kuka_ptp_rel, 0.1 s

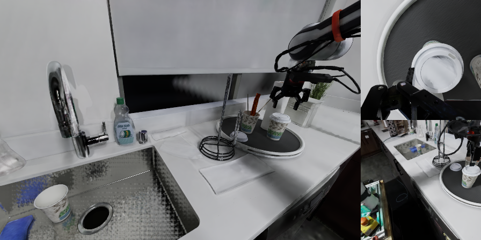R joints -16 22 -2 -94 0 117 15, 635 -204 193, -1 -1 -100, 56 83 -1, 88. Camera 230 516 406, 84 -36 -42, -37 -93 5

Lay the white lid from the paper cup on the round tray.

PTP_REL {A1 0.01, A2 -0.04, A3 0.00, A4 -0.06, A5 -0.02, A6 0.03, A7 0.02}
